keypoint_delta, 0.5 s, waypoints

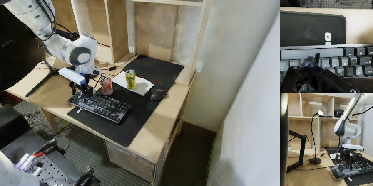R -345 575 647, -30 92 -24, -85 -14 51, 88. Camera 629, -1 64 77, 100 1 0

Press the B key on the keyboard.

R502501504504500501503501498
